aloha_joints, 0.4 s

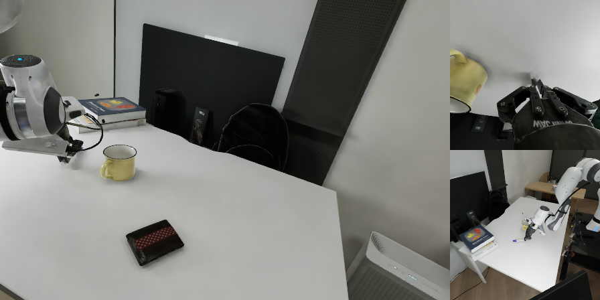R joints 35 43 -4 -119 -17 186 21, 550 359 28, 35 20 -92, -49 87 1, 14. Camera 89 -287 478, 87 26 -43, 37 -91 20
[0.612, 0.753, -0.078, -2.077, -0.292, 3.252, 0.365, 0.16]

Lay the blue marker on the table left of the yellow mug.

[0.626, 0.779, -0.091, -2.053, -0.309, 3.278, 0.362, 0.00]
